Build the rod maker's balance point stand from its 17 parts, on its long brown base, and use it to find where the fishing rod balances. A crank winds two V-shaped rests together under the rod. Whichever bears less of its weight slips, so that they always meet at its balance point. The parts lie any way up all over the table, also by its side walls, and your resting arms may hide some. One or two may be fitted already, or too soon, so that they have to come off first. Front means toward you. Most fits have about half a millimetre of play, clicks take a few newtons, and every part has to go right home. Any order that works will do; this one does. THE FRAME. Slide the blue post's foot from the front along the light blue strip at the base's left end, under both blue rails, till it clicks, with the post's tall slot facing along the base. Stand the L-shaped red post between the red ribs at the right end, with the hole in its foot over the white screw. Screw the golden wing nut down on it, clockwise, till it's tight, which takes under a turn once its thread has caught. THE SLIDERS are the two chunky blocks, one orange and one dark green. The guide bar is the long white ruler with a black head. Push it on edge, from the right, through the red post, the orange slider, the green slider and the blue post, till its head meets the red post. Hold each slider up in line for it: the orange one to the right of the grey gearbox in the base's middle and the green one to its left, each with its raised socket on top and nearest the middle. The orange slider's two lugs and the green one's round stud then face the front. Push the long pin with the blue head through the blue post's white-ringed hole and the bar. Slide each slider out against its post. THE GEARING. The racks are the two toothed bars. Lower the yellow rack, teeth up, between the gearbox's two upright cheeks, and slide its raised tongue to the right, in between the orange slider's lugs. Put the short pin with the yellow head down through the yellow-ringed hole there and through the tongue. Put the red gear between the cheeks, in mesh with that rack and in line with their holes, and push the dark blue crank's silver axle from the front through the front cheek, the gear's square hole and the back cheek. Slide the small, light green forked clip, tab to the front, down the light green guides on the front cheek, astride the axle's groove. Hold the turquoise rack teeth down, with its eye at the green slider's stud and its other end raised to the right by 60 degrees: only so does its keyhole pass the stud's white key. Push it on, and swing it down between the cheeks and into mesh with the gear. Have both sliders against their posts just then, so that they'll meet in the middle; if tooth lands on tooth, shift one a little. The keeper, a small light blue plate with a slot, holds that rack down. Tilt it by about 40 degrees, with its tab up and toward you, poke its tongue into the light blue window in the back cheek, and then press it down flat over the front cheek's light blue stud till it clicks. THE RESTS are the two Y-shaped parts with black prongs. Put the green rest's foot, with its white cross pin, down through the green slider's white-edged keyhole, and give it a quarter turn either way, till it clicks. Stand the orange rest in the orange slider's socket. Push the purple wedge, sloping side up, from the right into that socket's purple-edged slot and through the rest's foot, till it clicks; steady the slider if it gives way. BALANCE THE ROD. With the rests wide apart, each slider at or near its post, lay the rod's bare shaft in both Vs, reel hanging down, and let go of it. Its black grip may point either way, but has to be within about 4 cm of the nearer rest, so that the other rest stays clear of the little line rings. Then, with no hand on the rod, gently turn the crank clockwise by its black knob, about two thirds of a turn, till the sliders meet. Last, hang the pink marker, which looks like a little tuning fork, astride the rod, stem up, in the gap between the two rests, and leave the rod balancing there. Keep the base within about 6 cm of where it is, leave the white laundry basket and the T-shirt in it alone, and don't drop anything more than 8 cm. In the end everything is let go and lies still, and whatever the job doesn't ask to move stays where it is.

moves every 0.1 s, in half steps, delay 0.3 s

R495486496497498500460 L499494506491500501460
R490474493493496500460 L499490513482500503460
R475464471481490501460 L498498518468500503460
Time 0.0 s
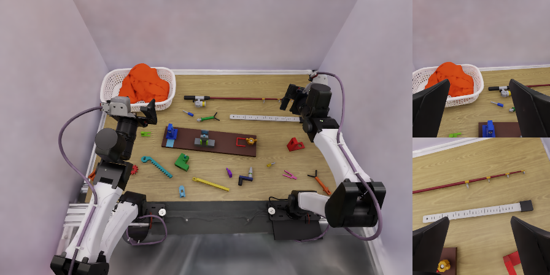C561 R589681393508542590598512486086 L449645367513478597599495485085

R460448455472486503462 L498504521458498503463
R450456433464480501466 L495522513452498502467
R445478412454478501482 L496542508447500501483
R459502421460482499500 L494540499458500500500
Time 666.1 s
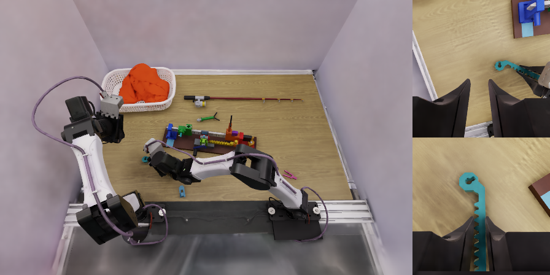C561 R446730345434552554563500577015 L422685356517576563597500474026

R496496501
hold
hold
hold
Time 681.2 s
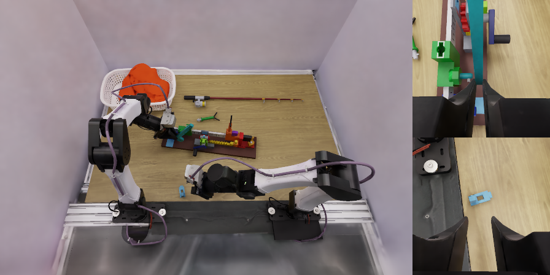C561 R487715312415551513513496599032 L472711367586550489485504401009

R500504503
R501506502
R501508502
R503510500
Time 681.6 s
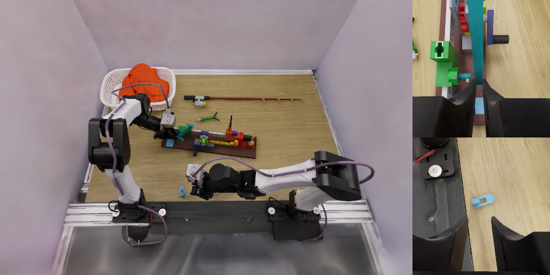C561 R486714312413548512513499599032 L472711366586549489485503401009

R503508500
R503506500
R503506500
R502506499
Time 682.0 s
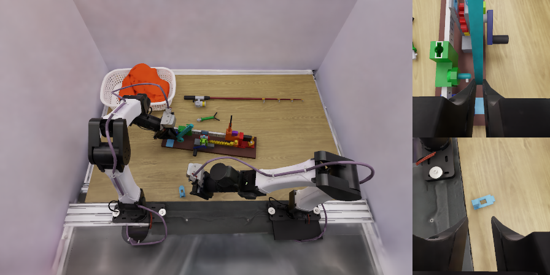C561 R486714312413547512513499599032 L472711366586549489485503401009

R500506500
R500506500
R500504500 L501500504
R500504500 L500500507497500500491
L500498510
L499498508
L500498503
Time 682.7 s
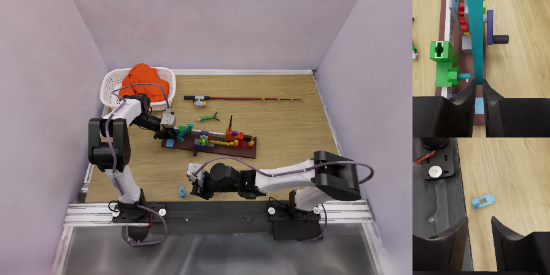C561 R487714312413548512513499599032 L472711367586549489485503401009

hold
hold
hold
L500496503499502498491
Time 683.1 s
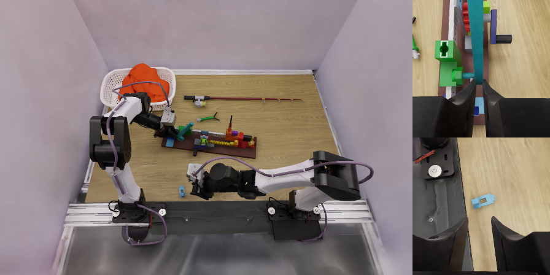C561 R487714312413548512513500599032 L472711368586549488485502401009

L501496504499504498491
L500496507
L501498504
L501498504
L501498509
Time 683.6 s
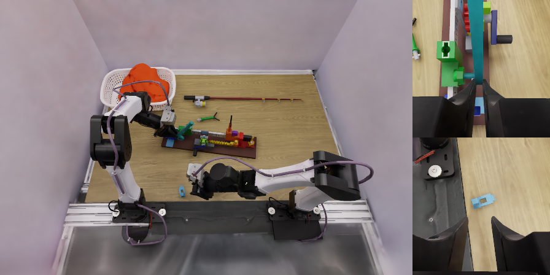C561 R487714312413548512513500599032 L472711369586549487484502401009

L503498510
L502500513
L502498516
L504498519
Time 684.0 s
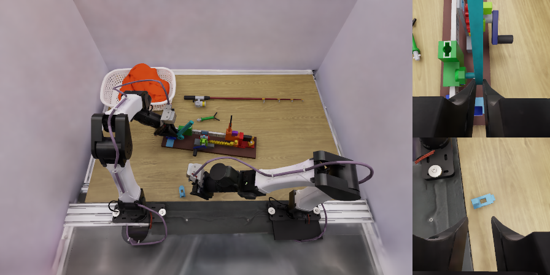C561 R487714312413548512513500599032 L472711369586549486483501401009

L504498519
L504500517
L504500512
L504500509
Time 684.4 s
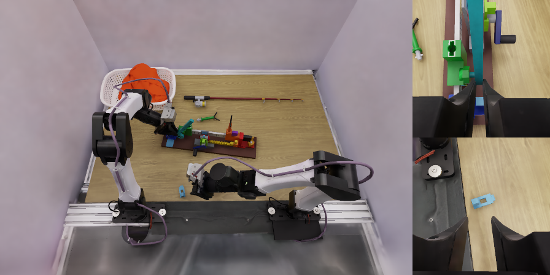C561 R487714312413548512513500599032 L472711371586549486483501401009

L503500505
L502500503
L502500503
L502500503
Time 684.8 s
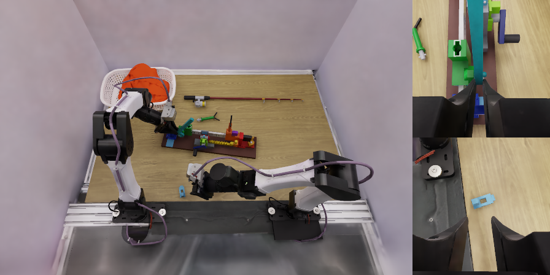C561 R487714312413548512513500599032 L472711373586549486483502401009

L504500502
L502500503
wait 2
L502500506
L503500508
L504500509500500503491
L503500510
L501498509500500507491
L503500508504502512491
L503500508507502517491
L503500508509502523491
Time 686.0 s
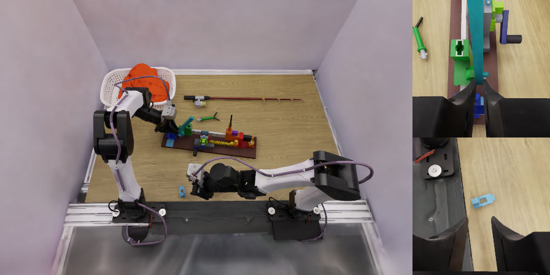C561 R487714312413548512513500599032 L472710373586548486485499401009

L500500510511502526491
L497498510513502532491
L493498510515502538491
L490498510517500542491
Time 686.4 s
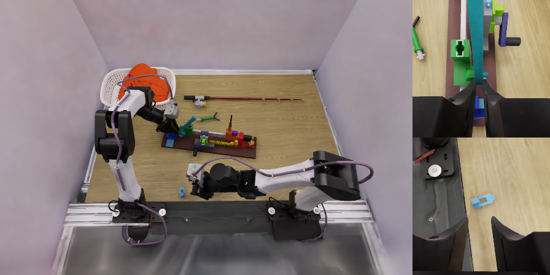C561 R487714312413548512513500599032 L474711373584551484484496401010

L485500510515500546491
L478500511515498548491
L471500511514498551491
L465502510514498551491
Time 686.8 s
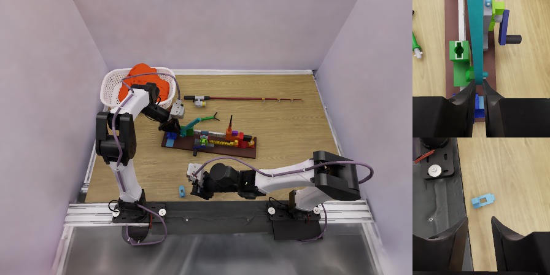C561 R487714312413548512513500599032 L475710373576563484483496402010

L460502509514496554491
L455502510515496556491
L448504510515494558491
L441506510514494561491
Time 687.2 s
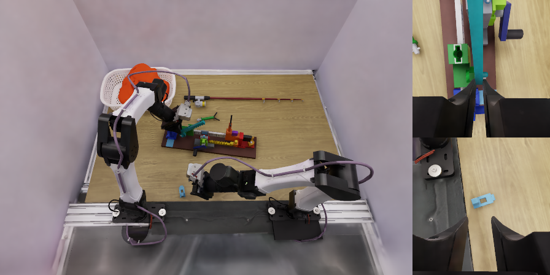C561 R487714312413548512513500599032 L476710373565574484482495402010

L438506510512494562491
L435506509512492562491
L437506508512492562491
L443508506513492560491
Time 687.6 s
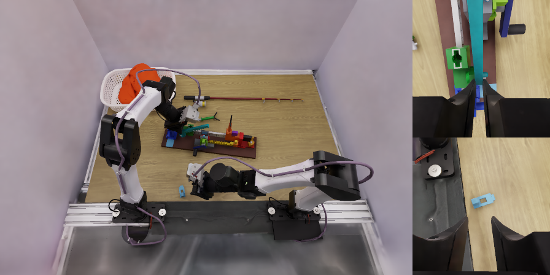C561 R487714312413548512513500599032 L476710373554583485481495402010

L446506507512494551491
L446506507509494540491
L444504508506492533491
L447504508505494528491
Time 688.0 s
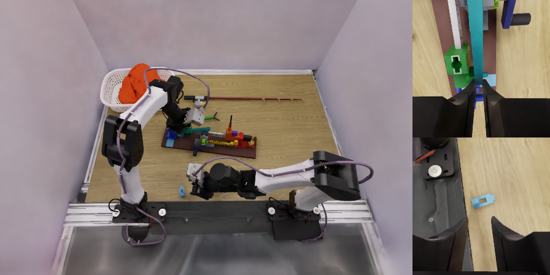C561 R487714312413548512513500599032 L475711373537592489481496402010

L451504508506494525491
L456504507505494524491
L460504506505496521491
L462504505504496519491
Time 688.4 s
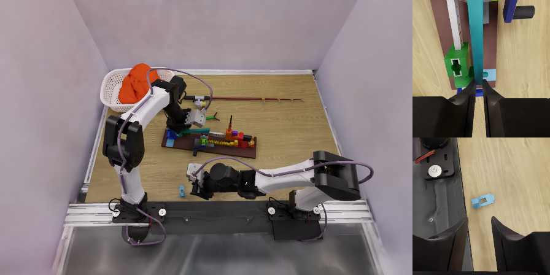C561 R487714312413548512513500599032 L473711373532594490483496402010

L466504504504498517491
L469504505503498515491
L473502504504498512491
L480502502503498510491
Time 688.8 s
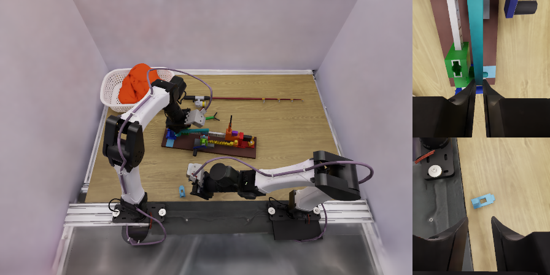C561 R487714312413548512513500599032 L472711373529595491484496401010

L484502502502500506491
L494502502
hold
hold
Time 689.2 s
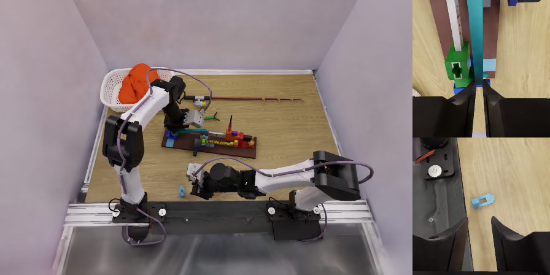C561 R487714312413548512513500599032 L469711374524597492485496401010

L497502500502500506491
L497502500503500510491
L499502498503500515491
L499504498504500519491
L499504498505500524491
L499504498503498525491
L499504498503498525491
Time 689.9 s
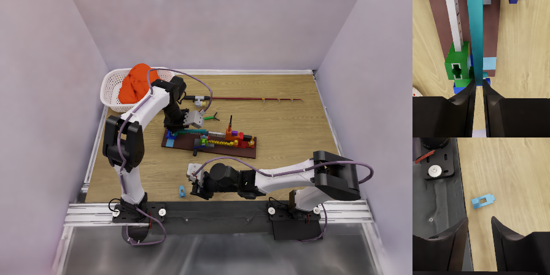C561 R487714312413548512513500599032 L469711374521597493485496401010

L499504498501498526491
L499504498500498524491
L499504498499496526491
L499506498499498526491
